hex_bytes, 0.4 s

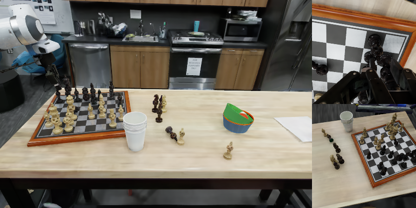R -442 383 817, 18 98 7, -35 0 94, 30. Camera 481, 1 49 87, 100 -3 0

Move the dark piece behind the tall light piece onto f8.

61E7C251E82189B884A7A
